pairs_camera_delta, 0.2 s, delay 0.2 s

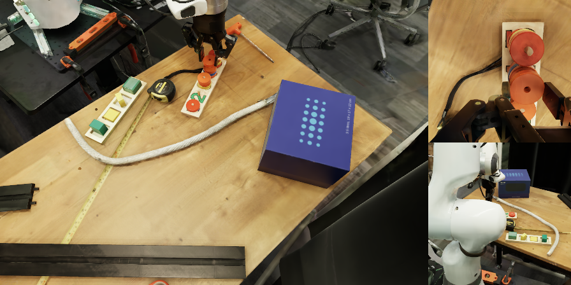R -13 -224 754, -1 45 89, 93 34 -16, 35. Camera 644, 0 -45 -89

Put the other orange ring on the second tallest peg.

position x=+1 y=+2 z=+3 grip=-35
